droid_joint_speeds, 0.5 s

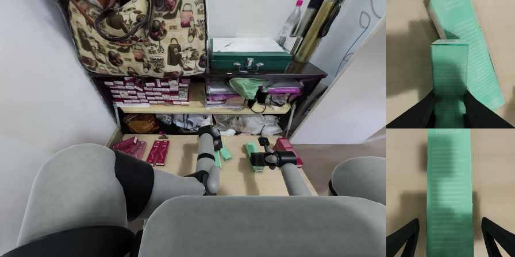R joints 19 22 9 -115 13 60 -7, 468 -297 55, 52 1 -85, 0 -100 -1, 69. L joints 6 -35 1 -74 -14 63 3, 540 -68 56, 30 -31 -90, 0 -95 32, 24. Torso joints 11. Base. Camera 65 61 718, 70 0 -72, 0 -100 0

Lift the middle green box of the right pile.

[0.01, 0.01, 0.01, -0.05, 0.00, 0.04, 0.00, 0.22, 0.01, -0.01, 0.00, -0.03, 0.00, 0.02, 0.00, 0.81, 0.000, 0.000, 0.000, 0.000]
